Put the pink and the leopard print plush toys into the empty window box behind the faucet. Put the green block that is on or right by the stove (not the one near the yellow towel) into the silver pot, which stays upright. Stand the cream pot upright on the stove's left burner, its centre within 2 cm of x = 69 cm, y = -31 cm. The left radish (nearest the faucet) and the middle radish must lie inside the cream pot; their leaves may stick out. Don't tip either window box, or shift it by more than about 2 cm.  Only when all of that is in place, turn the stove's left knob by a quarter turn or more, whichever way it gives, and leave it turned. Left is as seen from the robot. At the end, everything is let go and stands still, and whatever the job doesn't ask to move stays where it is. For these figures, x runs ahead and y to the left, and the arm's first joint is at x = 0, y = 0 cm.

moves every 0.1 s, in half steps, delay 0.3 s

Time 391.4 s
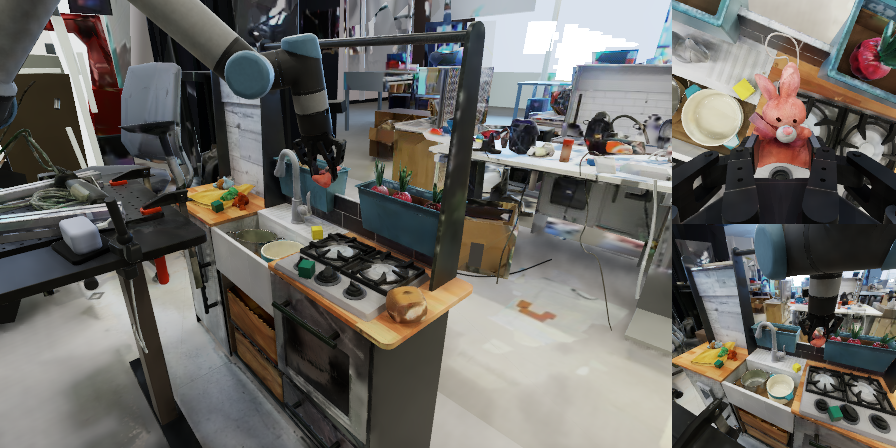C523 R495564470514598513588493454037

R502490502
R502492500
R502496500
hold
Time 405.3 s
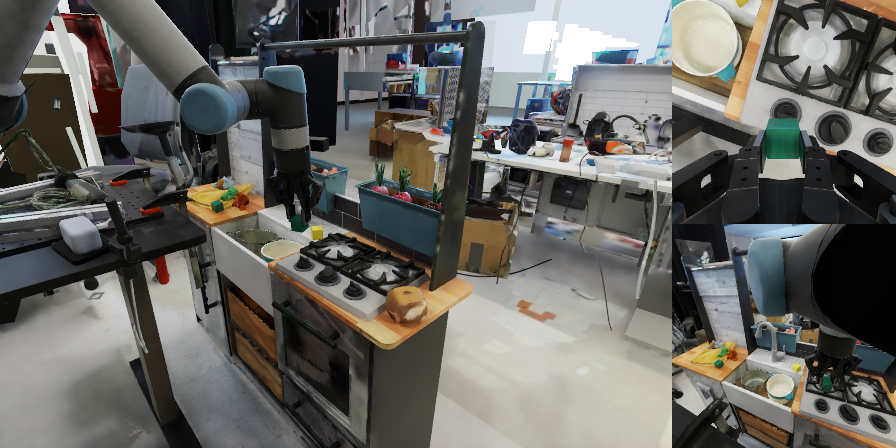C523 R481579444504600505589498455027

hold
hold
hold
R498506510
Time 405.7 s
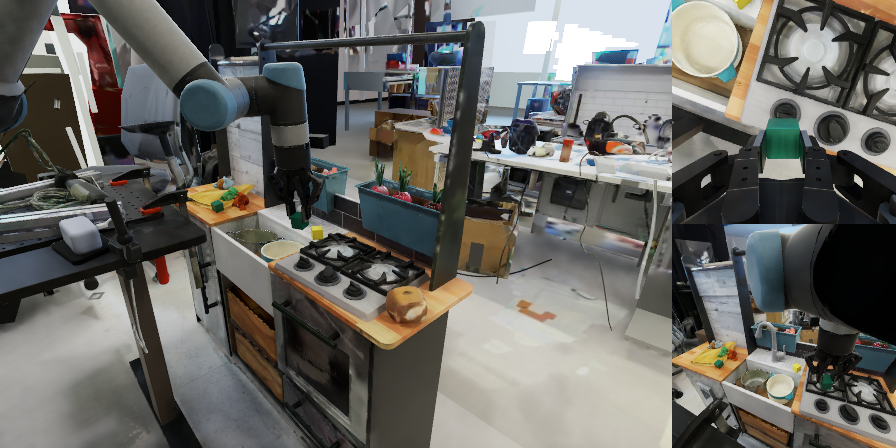C523 R481578444505600505589498455027

R490520538502504500490
R475538583502510500490
R456562634502518500490
R430586681502524502490
R403606718502528502490
R415590678500524502490
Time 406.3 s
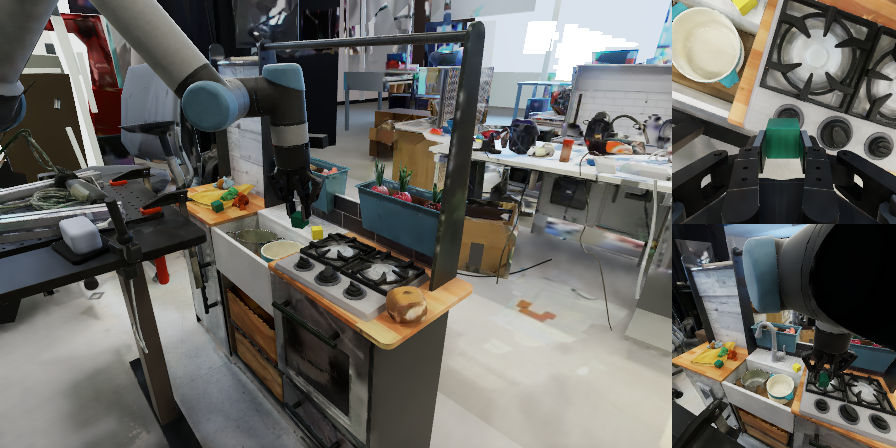C523 R481579446505600505589498455027

R396598691500526502490
R376602695500526502490
R396584655500522502490
R379590661502524502490
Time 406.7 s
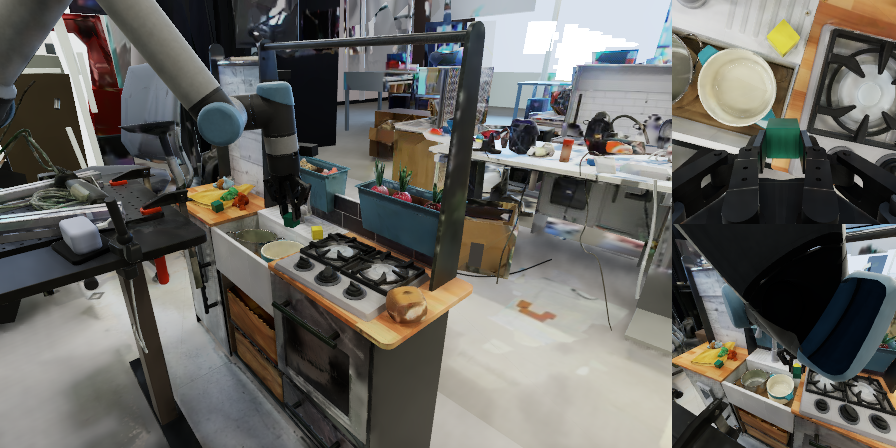C523 R472589471506600505584498445027

R369590658502524502490
R360590654502524502490
R364584638500522502490
R388568605500518502490
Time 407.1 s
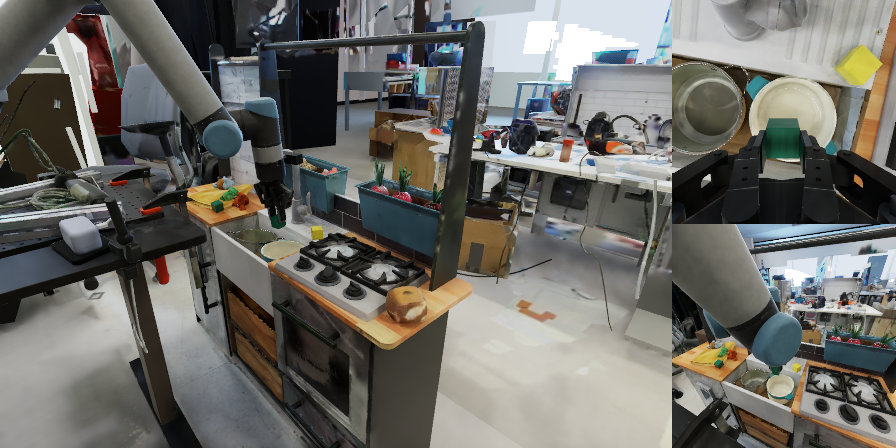C523 R459599492506600505578499437027

R421548567500512502490
R451532536500508502490
R471522517
R484516507
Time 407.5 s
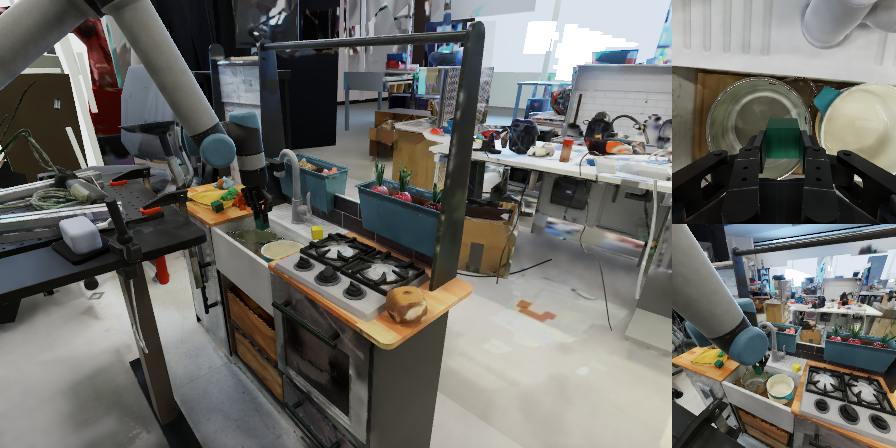C523 R444608508506600505572499430027

R490512500
R492510498
R494510498
R496506498
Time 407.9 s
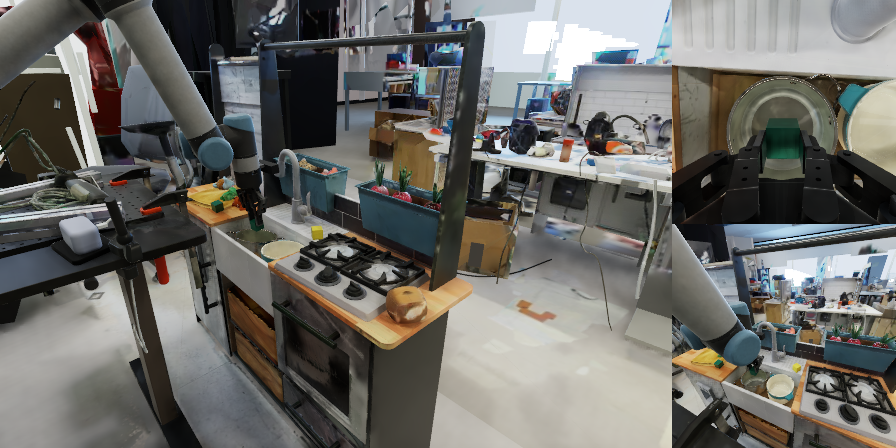C523 R440610512506600505570500429027

R498504498
hold
hold
hold
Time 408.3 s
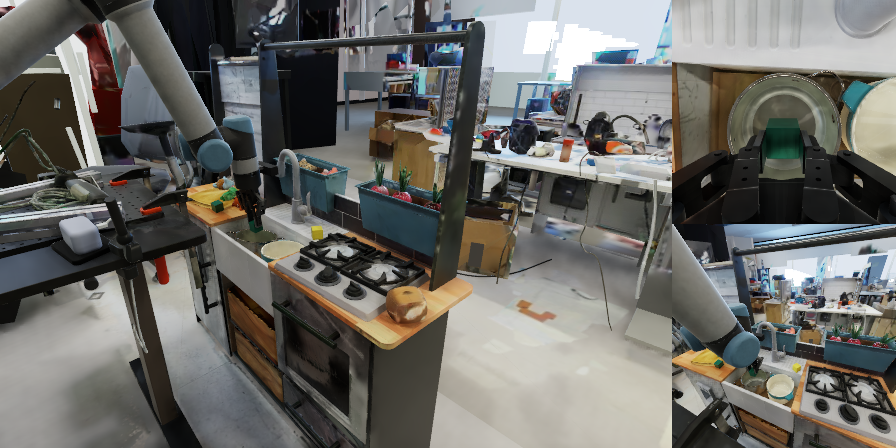C523 R440611512505600505570500428027

hold
R502510500498500502490
R502522500496500504490
R502534500494500506490
R502540500494500506490
R502544500494500506490
R502546500496500504490
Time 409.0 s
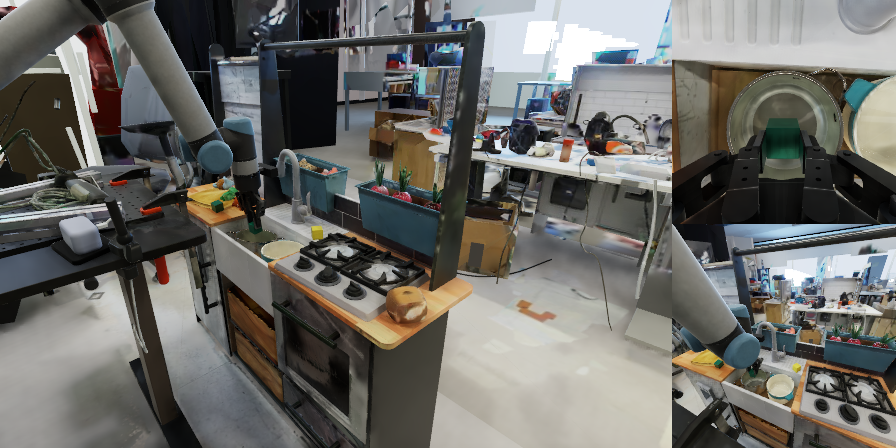C523 R439612512504600504570500428027

R502548500496500504490
R504548502
R504550502496500504490
R504548502
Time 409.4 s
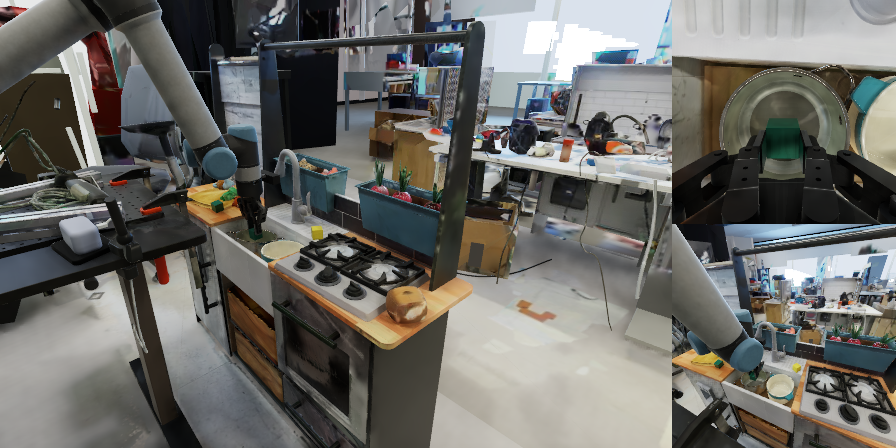C523 R439617511502600502570500428027

R502548502
R502548502496500504490
R502548502
R502540502
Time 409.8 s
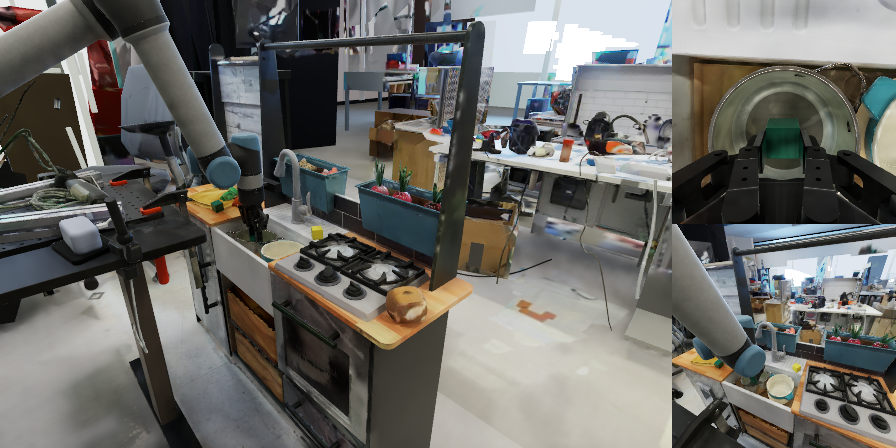C523 R439623511500600501570501428027

R504528502498500502514
R504516502498500500509
R500500500500500500509
R500500500500500500509
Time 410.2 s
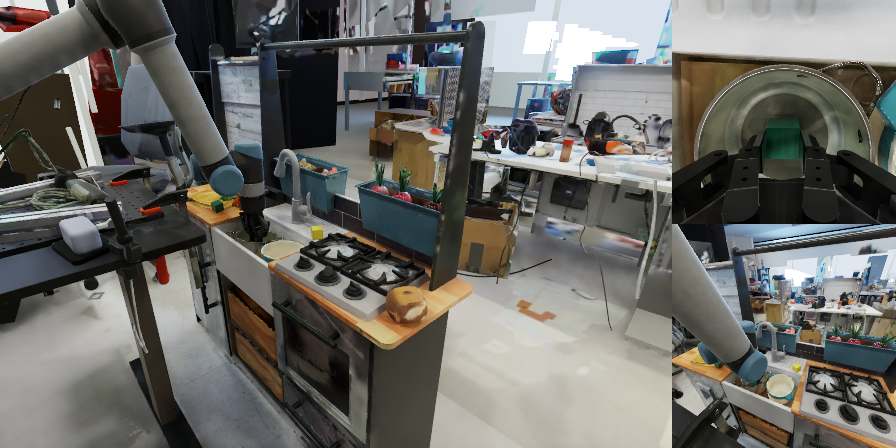C523 R439629511499600500570501428027

R498498500500500500506
hold
hold
R502496500
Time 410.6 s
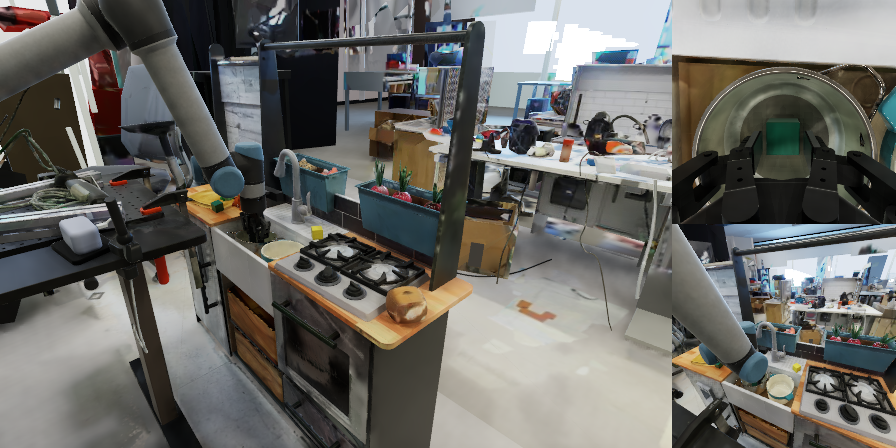C523 R439629511499600500570501428037

R502496502
R502496502
R504462502
R504430502
R508392492498492500500
R511364482496482500500
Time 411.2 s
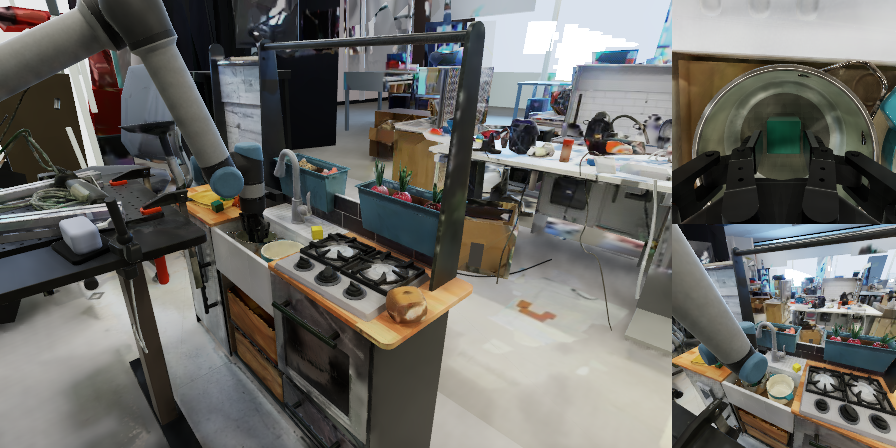C523 R439629511498600500570501428036

R516366463494468500492
R522376447492456500492
R522400443490454500492
R522420445490456502490
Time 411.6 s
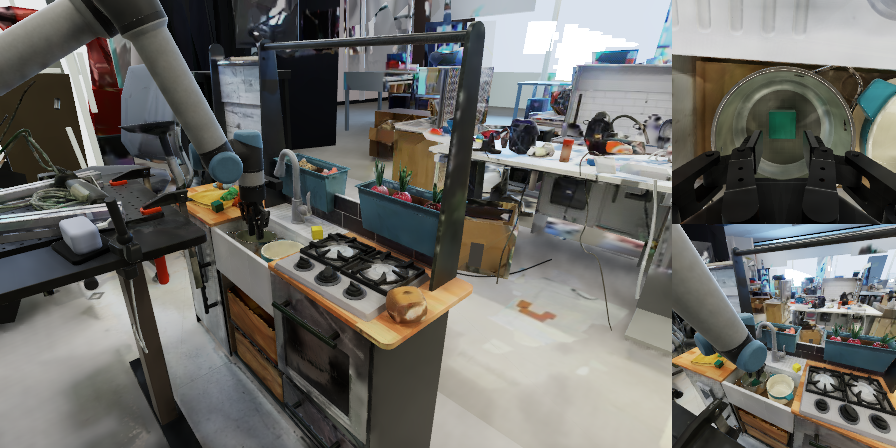C523 R440619511499600499572500431036

R516446457492468502500
R513466471496480502500
R507480482498490500500
R506490490
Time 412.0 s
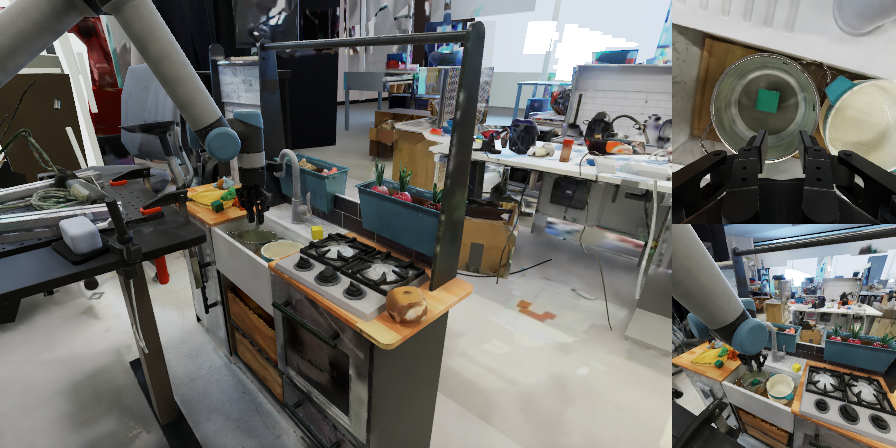C523 R442606505499600495583498445028

R504494494
R504496496
R504498498
R502498498
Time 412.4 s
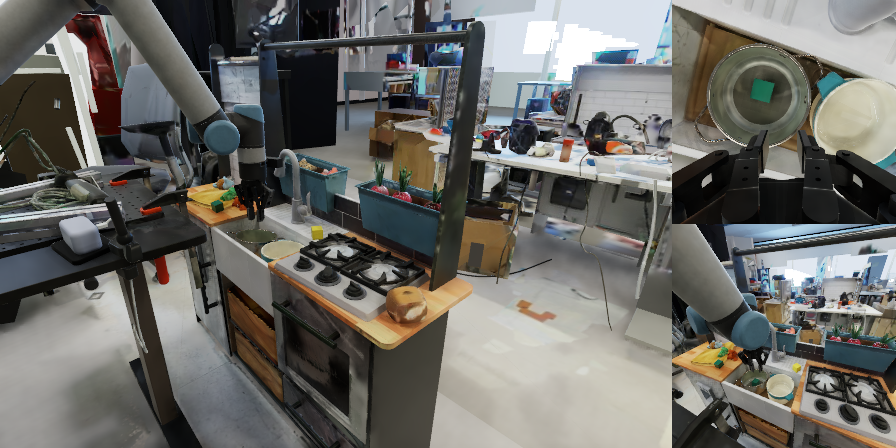C523 R443603503499600494587498450026

hold
hold
hold
R502502494498494500500
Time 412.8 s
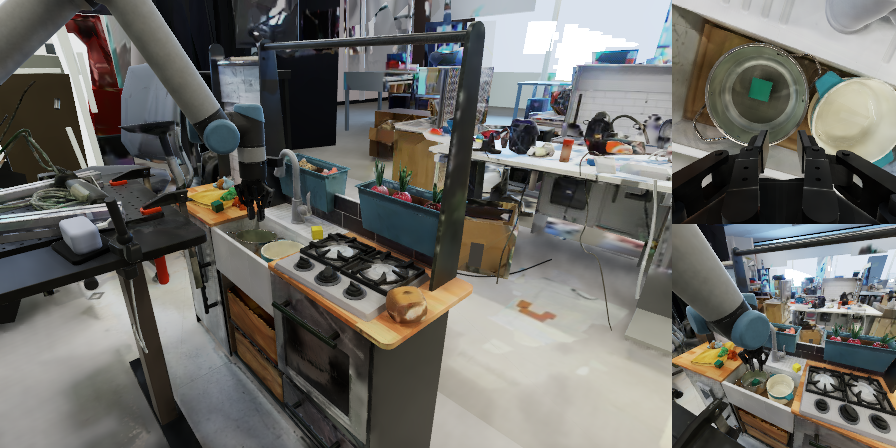C523 R443602502499600494587498450026

R509504480496480500500
R518508457494462500500
R527512435490444500500
R531516421488432503500
R531516419486432505500
R523516431488442505500
R514514451490460504500
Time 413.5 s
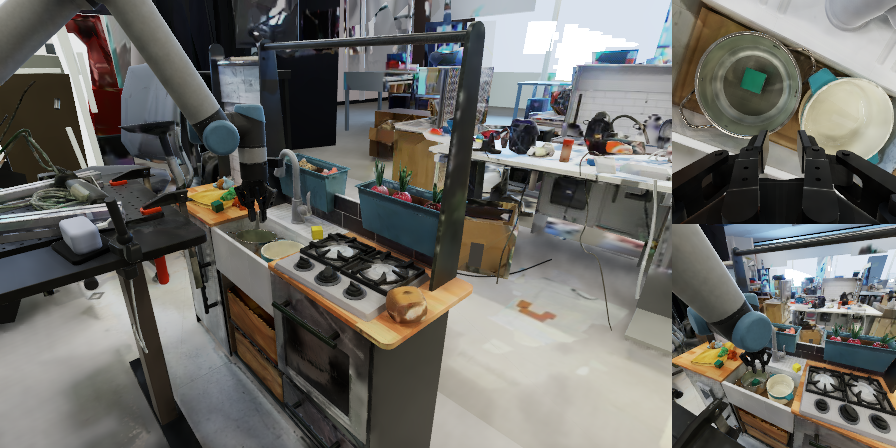C523 R446603498500600492593497462026

R505512470494476502500
R499512484496488502500
R498510490498494502500
R496510494
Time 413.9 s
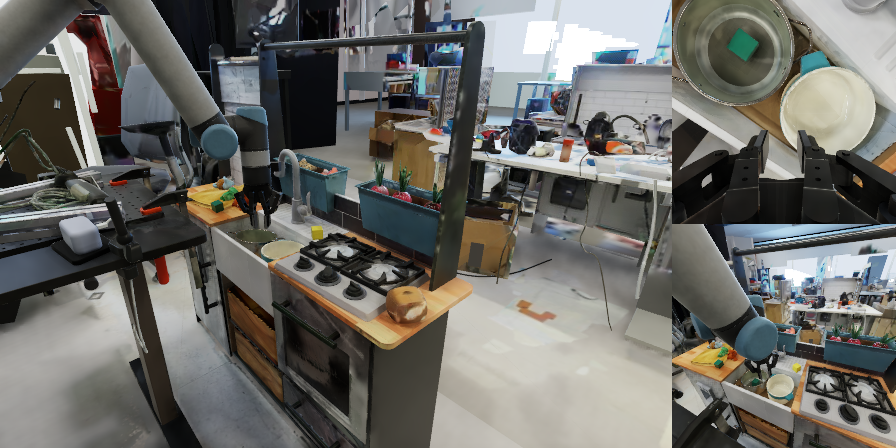C523 R449603490502599487599496486026

R496510496
R496510498
R496508500
R498504500
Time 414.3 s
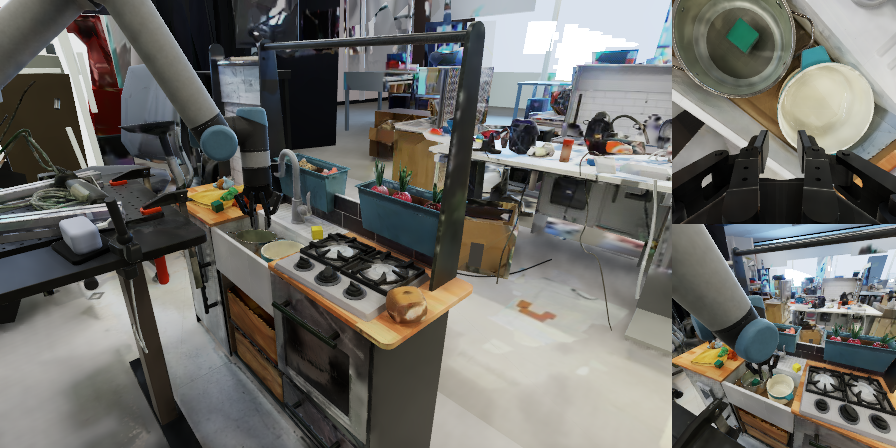C523 R450604488502599486599496490026

hold
hold
hold
hold
